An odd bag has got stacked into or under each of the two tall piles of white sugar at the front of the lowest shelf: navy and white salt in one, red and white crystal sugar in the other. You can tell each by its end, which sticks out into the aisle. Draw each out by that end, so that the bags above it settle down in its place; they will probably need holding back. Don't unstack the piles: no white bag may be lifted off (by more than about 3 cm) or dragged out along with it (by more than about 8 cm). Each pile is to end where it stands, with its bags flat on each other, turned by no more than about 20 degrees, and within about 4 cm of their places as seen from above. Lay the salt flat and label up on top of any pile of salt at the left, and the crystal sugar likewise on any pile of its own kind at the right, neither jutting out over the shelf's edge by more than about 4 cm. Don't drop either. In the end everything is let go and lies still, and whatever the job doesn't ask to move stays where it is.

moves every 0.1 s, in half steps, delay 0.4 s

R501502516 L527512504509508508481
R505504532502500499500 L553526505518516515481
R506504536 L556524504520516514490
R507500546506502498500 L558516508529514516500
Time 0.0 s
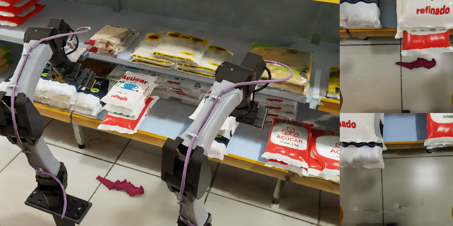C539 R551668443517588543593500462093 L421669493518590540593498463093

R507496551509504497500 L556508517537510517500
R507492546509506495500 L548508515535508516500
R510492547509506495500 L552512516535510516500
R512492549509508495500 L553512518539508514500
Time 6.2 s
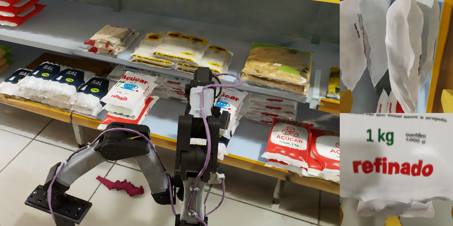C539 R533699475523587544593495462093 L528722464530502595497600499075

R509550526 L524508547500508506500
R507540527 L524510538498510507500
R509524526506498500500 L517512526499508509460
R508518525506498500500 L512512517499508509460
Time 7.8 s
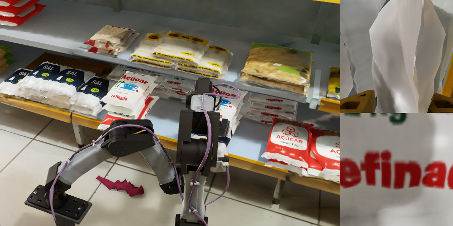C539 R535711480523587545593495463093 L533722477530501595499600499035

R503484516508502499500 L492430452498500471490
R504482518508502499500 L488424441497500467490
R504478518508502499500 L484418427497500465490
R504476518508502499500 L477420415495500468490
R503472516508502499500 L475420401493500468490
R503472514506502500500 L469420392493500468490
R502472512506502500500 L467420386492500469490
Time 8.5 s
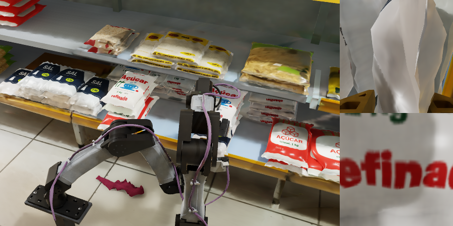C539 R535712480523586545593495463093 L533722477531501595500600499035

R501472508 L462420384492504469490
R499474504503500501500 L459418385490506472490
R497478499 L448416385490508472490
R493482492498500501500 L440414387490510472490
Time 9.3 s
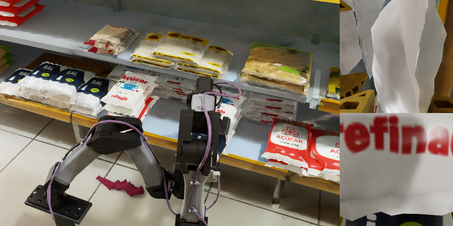C539 R535710481523585547593495463093 L524721463534508594496600492035

R490488478494500500500 L416396440500512481490
R492488477494500500500 L414392453505506484490
R492488477494500500500 L435396470506498479490
R492488477494500500500 L430392486505488473490
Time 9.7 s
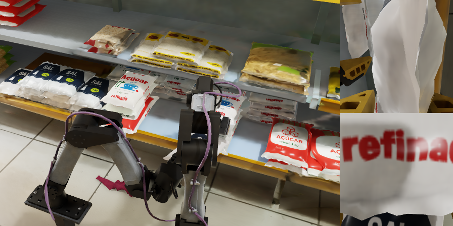C539 R535710481522586547593496463093 L513718454545516588489599488035

R492486477494500500500 L419386498507480466490
R492488477494502500500 L431366509507474451490
R495486480 L455354516506468439490
R499486484 L450354515506466439490
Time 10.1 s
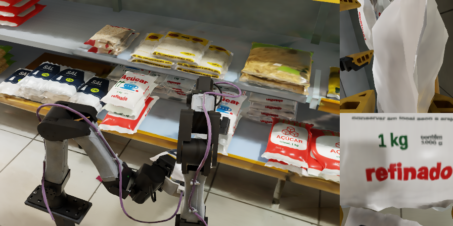C539 R535710481522586547593496463093 L503717446553524581473596490035

R499486492 L452364514506466439490
R501490496 L427356521506464439490
R500496500 L438364521506462437490
L421358527508460436490
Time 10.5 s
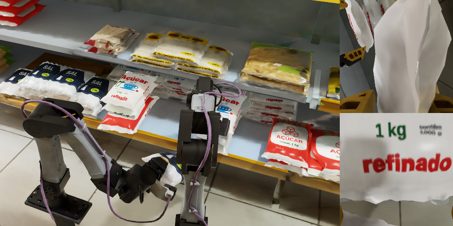C539 R535710479522587544593495463093 L496718445555528579464593492035

L434366525508460436490
L422366527508460436490
L436372524506460437490
L438376523506460439490
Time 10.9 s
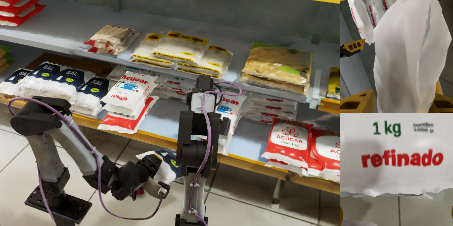C539 R535709478522587544593495462093 L491714445555528579464593493035

L435374526506460439490
L428374529506460439490
L424372532508460438490
L428374531508458438490
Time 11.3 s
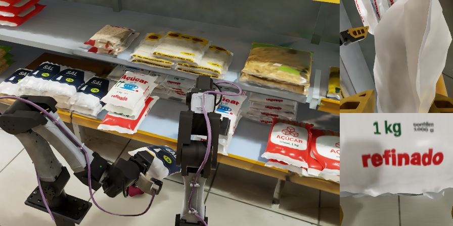C539 R535709478523587544592495462093 L485711446555526580465594494035

L436380528507458440490
L441386526506460443490
L443390524506462443490
L445390523505462441490
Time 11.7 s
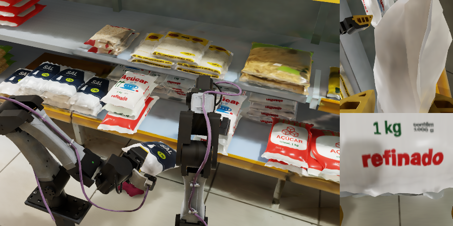C539 R535709478523587544592495462093 L480707448554524580467594494035

L445392523505462441490
L443392526506462443490
L447396524506462443490
L451398523506462443490
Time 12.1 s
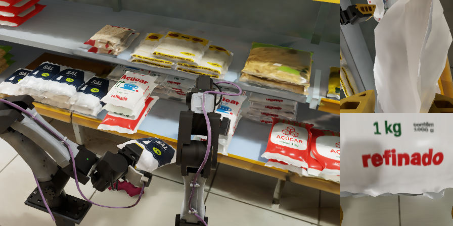C539 R535709478523587544592495462093 L476705449553523582468595495035

L457402521506462443490
L458402521506462443490
L458402521506464443490
L460400520505464441490
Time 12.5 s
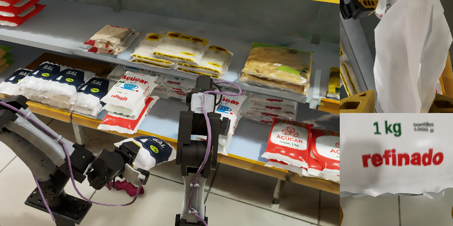C539 R535708478523587544592495462093 L474703449553522582469595495035

L460404520503464442490
L464412523503464446490
L466428524501464453490
L471442520502468461490
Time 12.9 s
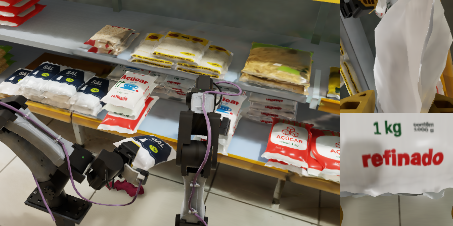C539 R535708478523587544592495462093 L474702449553521582469595496035

L478456516500474470490
L483462512499480473490
L490470508499486479490
L495476504499490484490
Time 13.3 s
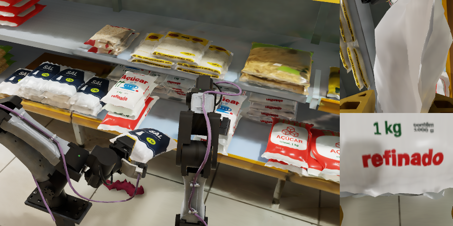C539 R535708478523587544592495462093 L471696450550513586481598496035

L499486503499496490490
L504492499
L508498497
L508500497
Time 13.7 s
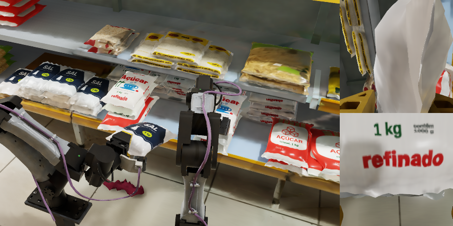C539 R535708478523587544592495462093 L469692452543508590491599496035

L508502497
L508502497
L507504496
L506504498
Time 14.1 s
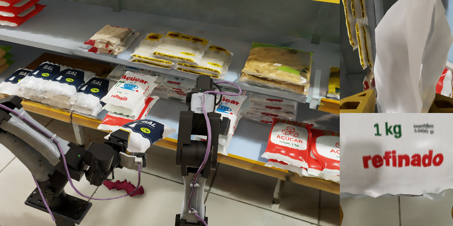C539 R535708478523587544592495462093 L468690452541506591496600495035

L506506498
L506506498
L502504499
hold
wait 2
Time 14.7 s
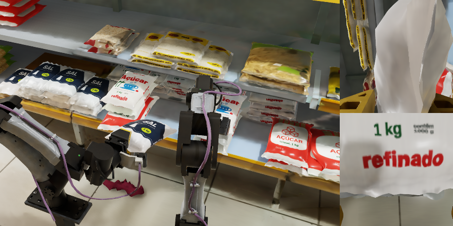C539 R535708478523587544592495462093 L469690452542506591495600495035

hold
hold
hold
hold
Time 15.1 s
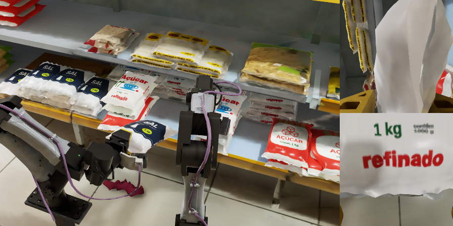C539 R535708478523587544592495462093 L469690452543507590495600495035

hold
L493474511499500496490
L489446523500502494490
L485420530501504491490
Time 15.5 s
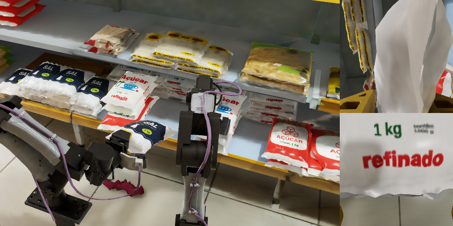C539 R535708478523587544592495462093 L469690452543507590494600495035

L488430527501502491490
L490432527502504493490
L493436528503508497490
L492430532505512496490
L499442522502512495490
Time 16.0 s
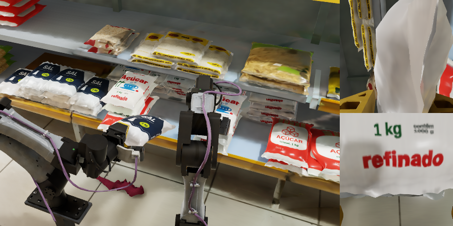C539 R535708478523587544592495462093 L466683455543506590497600495035

L497438522503514490490
L496434525504516488490
L490426533507516485490
L497434522507516485490
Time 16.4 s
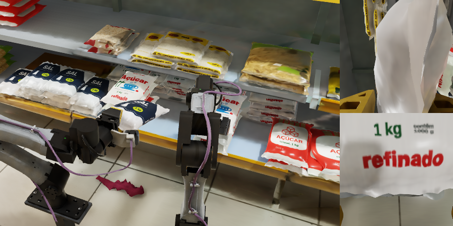C539 R535708478523587544592495462093 L461674462539504592499600496035

L493428522509516482490
L489424525512518479490
L482414534515520476490
L490418520514520474490
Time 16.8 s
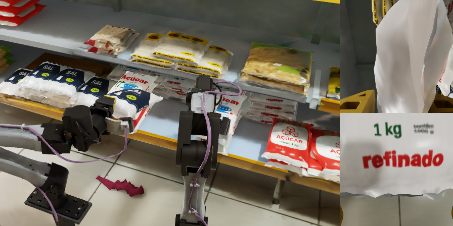C539 R535708478523587544592495462093 L457669467537503593499600497035

R482496498501494491481 L485412518519520475490
R466494495505488484481 L482404517524520473490
R455492492506484475490 L478394522531524473490
R472492486506488479500 L485394512530522471490
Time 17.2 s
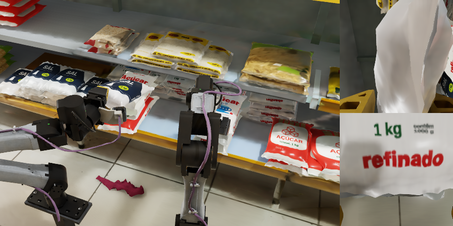C539 R535708478523587544592495462093 L449665476531502595499600498035

R480484484509490476500 L479386507535520473490
R478478486514490472500 L475376507540522476490
R467482484512486468500 L468366511545524476490
R476484487510488473500 L479364501547522476490
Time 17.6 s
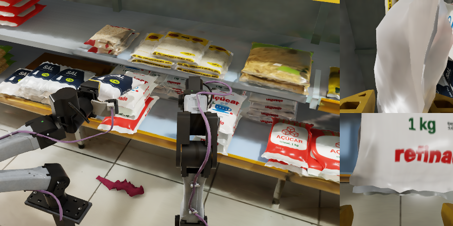C539 R528709479524585546595490469075 L441664484527503596497600497035

R484486491510490473500 L478364499549522481490
R485488493511490471500 L483368500549528488490
R471490491512486468500 L477372508551530493490
R480488492512490475500 L492372501551526493490
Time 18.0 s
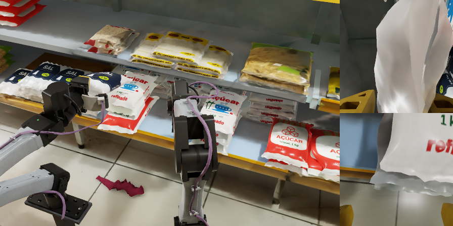C539 R521709478529581551595481477074 L430666490521506598497600494035

R485488494512492475500 L497380503550528498490
R485488499514490472500 L500382506550532504490
R473494501514486468500 L491386516551534508490
R482496498511490475500 L497378510554528509490
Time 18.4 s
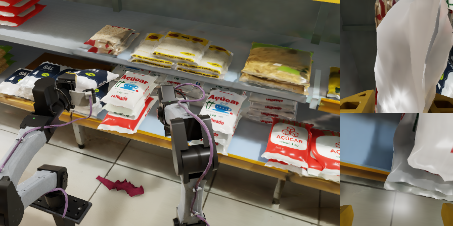C539 R515710479534576556594470484074 L418666495516508598498600492035

R485502501510492473500 L497382516555528513490
R484508503509492471500 L499390522552530516490
R473518503510486467500 L496402531549534519490
R483520500505490473500 L501398521549530519490
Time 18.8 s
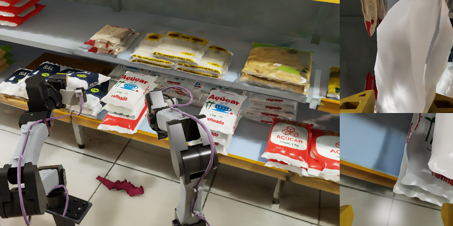C539 R509710479537570562592462489074 L411670499517513598501599487035

R485518501507492472500 L496400527550526521490
R483512506509492470500 L497400535550528523490
R472516505509488465500 L491404548550530523490
R483516500505490473500 L498400537550526523490
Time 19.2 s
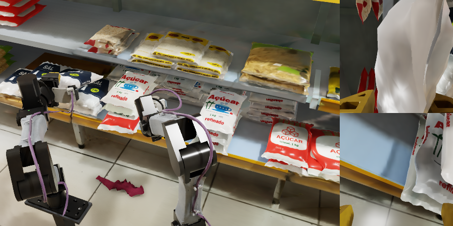C539 R503710481538562568588453494074 L403673505517514598503599485035

R485514499507492472500 L497398539551524525490
R481510500509492470500 L497398546551526525490
R470514500509488465500 L489404561549526526490
R482514496505492473500 L494404544548524524490
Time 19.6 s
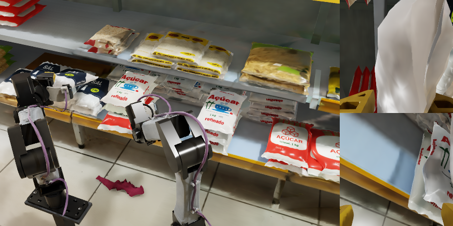C539 R497712483540554574581442499074 L395677512518516597504598483035

R484512495507492472500 L495406546548522524490
R479508494509492470500 L497406552548522524490
R466516493509490465500 L494410568548524522490
R480514490505492471500 L504408547548522522490
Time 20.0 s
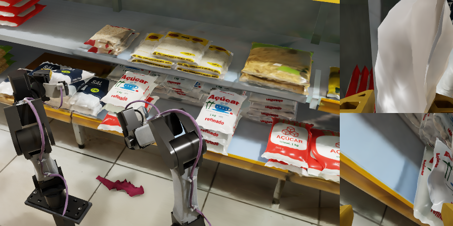C539 R490714484539547579574433503074 L389679521519515597503599484035

R478512493507494470500 L513408550548522522490
R474510492508492468500 L521410556547520520490
R463514491509490465500 L521410569547520520490
R452520491508488461500 L532424574546518518490
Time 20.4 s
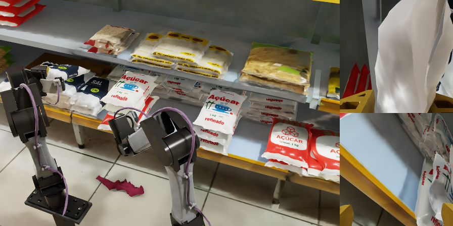C539 R483716484538539584565424506074 L384681531519513597502599486035

R449516494509488459500 L542434572546518516490
R461512497509490465500 L543432557546516516490
R453504505513488464500 L536448545541514514490
R444496515516488461500 L529458536536512513490
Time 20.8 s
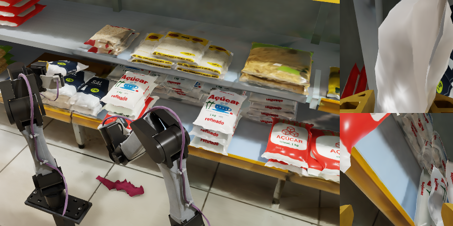C539 R475718484536531588553416508074 L381683541519511598501599489035

R454492514513492470500 L524444526538510512490
R450486519514490468500 L518464517527508512490
R448478526516490467500 L513488506517508511490
R456482526516492471500 L514490504514510510490
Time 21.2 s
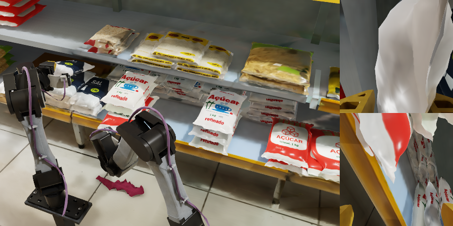C539 R466723484533523592535407510074 L384689551521511597500599489035

R457488523512490468500 L513508502508510510490
R461482522510490469500 L512518498503510508490
R458480527512490473500 L512526498498508507490
R467486520509490478500 L514524497499510504490
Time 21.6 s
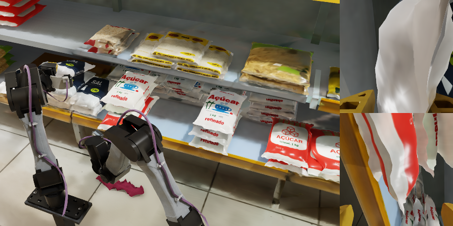C539 R456723488528512595519402507074 L384692554519511598499599489035

R480492509505492484500 L513532495497510503490
R490496501503492490500 L513536495495510504490
R492498501502494495500 L515540495492510503490
R492500501501494497500 L515544495492510501490
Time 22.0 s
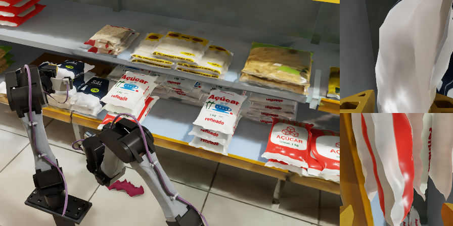C539 R450722492526503596505400502074 L383695554518514597496599486035

R492504501499494498500 L515546495492510501490
R492506501499494498500 L513550494490510501490
R494506500499494498500 L514554493487510500490
R496506499 L514556493487510500490
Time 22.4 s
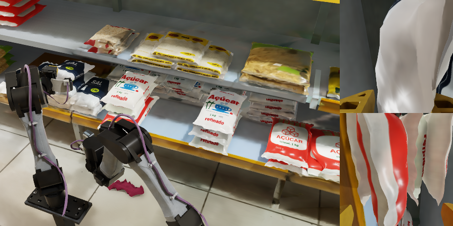C539 R449721493526500597500400500074 L383697554517517597495599484035

R497504499 L517554494487510498490
L517552494489510498490
R501504497 L515550495489510498490
R501504497 L514548493489510498490
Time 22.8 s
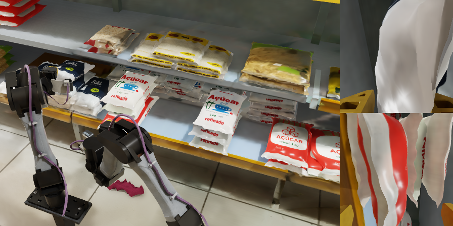C539 R448721493524500597500400500074 L383698554517518597494598483035

R503504497 L514548493489510498490
R503504497 L517548494489510498490
R504504499 L517546494490510497490
R504504499 L514538493490508497490
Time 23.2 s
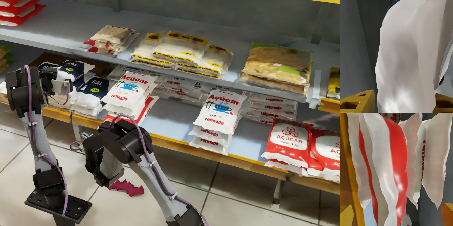C539 R448721493523500597500400500074 L383698554516518597494598483035

L512536492490508497490
L512536492490506497490
L512536492490506497490
L512536492490506495490
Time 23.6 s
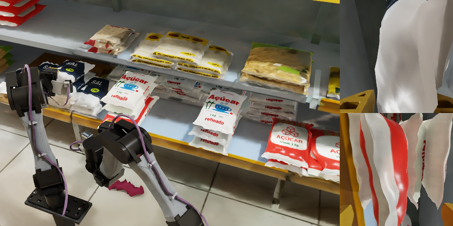C539 R448721493523500597499400500074 L383699554517519597493598482035

L508534491488504496490
L508532491490502495490
L508528491490502495490
L508528491490502495490
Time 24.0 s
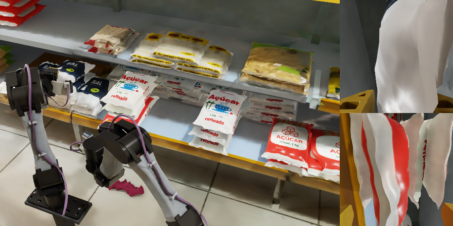C539 R448721493523500597499400500074 L383700554518518597492598483035

L508528491490502495490
L506528492490502495490
L506526492490502495490
L506526492490502495490
L506526492490502495490
L506522494492502496490
L504520494492502496490
L504520494492500496490
L504520494492500496490
L504520494492500496490
L502518495492500496490
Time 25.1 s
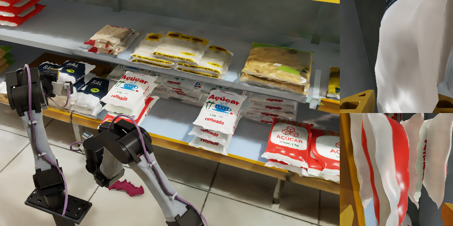C539 R448721493523500597499400500074 L383701554519518597492598483035

L502518495492500496490
L503518497492500496490
L503518497492500496490
L502518495492500496490
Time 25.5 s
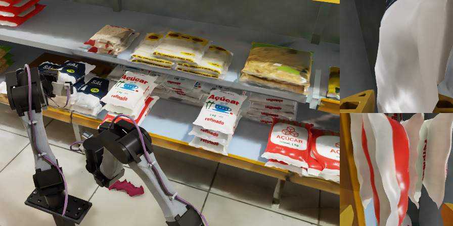C539 R448721493523500597499400500074 L383701554519518597491598484035

L503518497492500496490
L503518497492500496490
L503512497489500498514
L504504499487500498512
L503506503471498502522
L502510506455494505512
L496516501443492507514
L489524493437488509509
L480526477437484509510
L468528462438482511506
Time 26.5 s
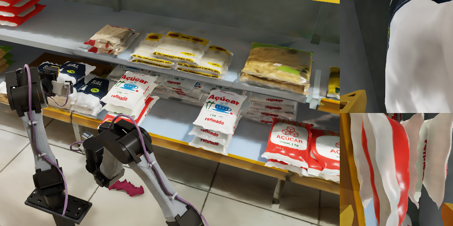C539 R448721493523500597499400500074 L384700554521522595491598480053

L456522441448482509500
L447518425459482510500
L444500418474482509500
L442484418484482510500
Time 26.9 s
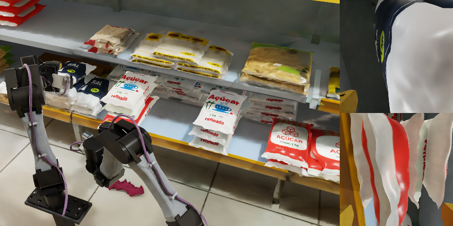C539 R448721493523500597499400500074 L385700556522543588488590459067

L463468430489480506500
L482428453502476506500
L509422465499468498500
L526418478497458492500
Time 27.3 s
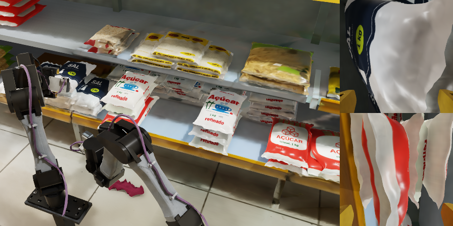C539 R448721493523500597499400500074 L383707545522561576490579440069

L538412487497452491524
L544412487495448487524
L538416481495442485512
L535420478495440485500
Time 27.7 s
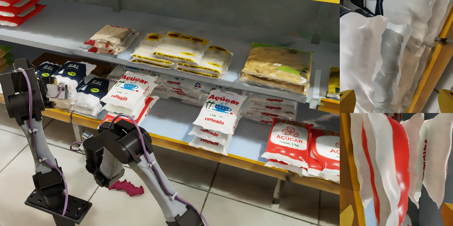C539 R448721493523500597499400500074 L384709534522568570498572430069

L537424479497438484500
L540426480499438484500
L541428484499436484500
L540426486500436483500
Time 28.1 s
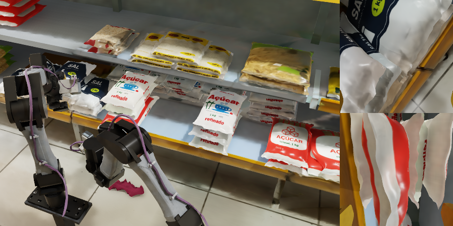C539 R448721493523500597499400500074 L398706528521576562519559421092

L513426500509448490500
L513418502511446490500
L520410502515444488500
L515406512521454493500
